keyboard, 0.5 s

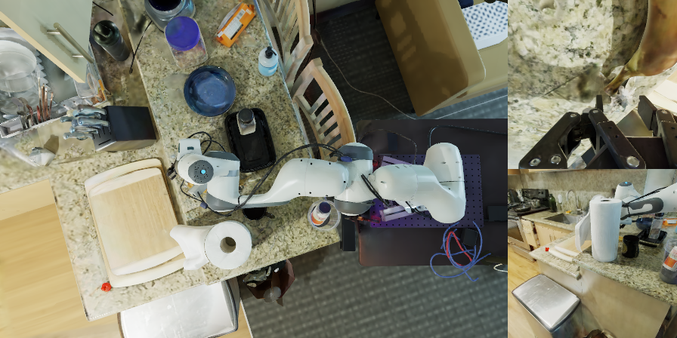R -259 1536 221, -34 91 22, -69 -8 -72, 44. Camera 1557, 1 99 12, 100 -1 0

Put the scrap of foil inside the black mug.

> a1 f5 w1 x3
